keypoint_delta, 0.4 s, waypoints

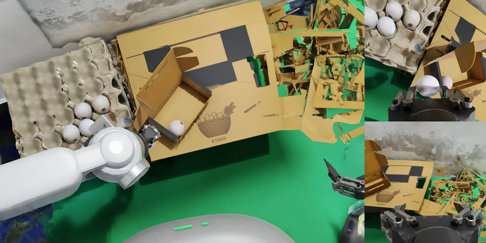R 347 1001 189, -30 60 74, 93 1 37, 97. L -81 1102 233, 12 95 28, 70 -28 65, 43. Camera 1382, 0 97 25, 100 0 0

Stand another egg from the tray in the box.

L614513596464500513487496509
